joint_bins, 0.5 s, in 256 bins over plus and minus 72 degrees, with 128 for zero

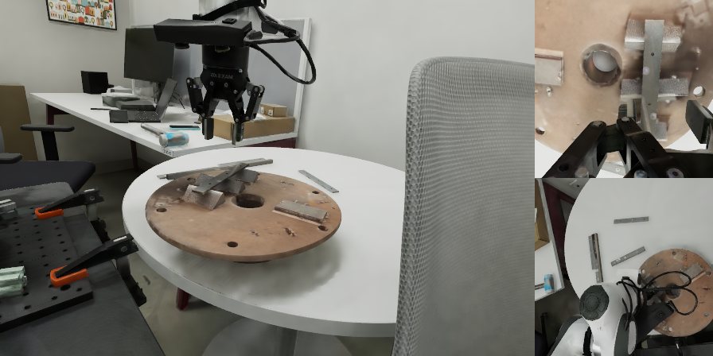R joints -7 -12 1 -156 1 144 -41, 395 -36 181, 0 1 -100, -57 82 1, 47. Camera 150 -499 298, 57 75 -34, 81 -58 9

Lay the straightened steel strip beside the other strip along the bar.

128 142 128 126 128 143 128 141
